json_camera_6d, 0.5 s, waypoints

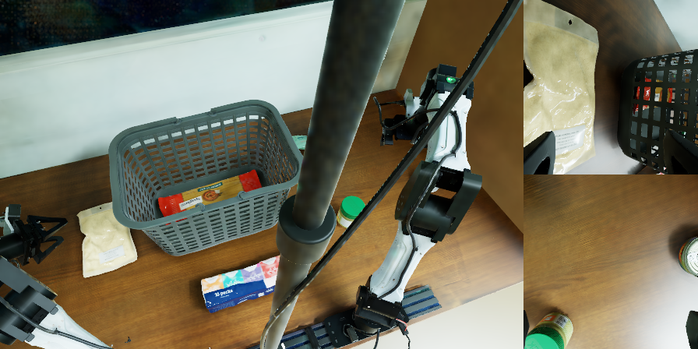R 379 -85 889, -1 31 95, 100 7 -1, 104. L -509 143 833, 54 -23 81, 48 -71 -52, 69. Camera 886, 0 -60 -80
{"right": {"position": [0.379, -0.085, 0.889], "rotation": [0.065, -0.949, 0.308, 0.998, 0.065, -0.009], "gripper": 0.104}, "left": {"position": [-0.509, 0.143, 0.833], "rotation": [-0.693, -0.668, 0.270, 0.481, -0.708, -0.518], "gripper": 0.069}}

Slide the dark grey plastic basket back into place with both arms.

{"right": {"position": [0.482, -0.065, 0.945], "rotation": [0.129, -0.911, 0.391, 0.990, 0.095, -0.106], "gripper": 0.105}, "left": {"position": [-0.522, 0.182, 0.895], "rotation": [-0.720, -0.617, 0.317, 0.364, -0.725, -0.584], "gripper": 0.070}}
